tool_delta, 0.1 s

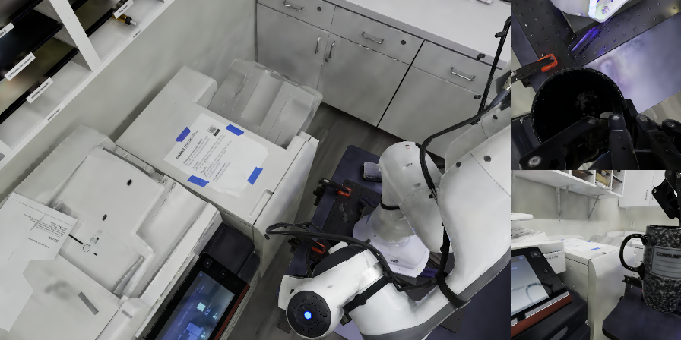R 191 897 99, 33 92 20, 51 0 -86, 8. Camera 1020, 0 90 43, 100 0 0

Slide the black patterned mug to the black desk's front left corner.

R488509526498499501492
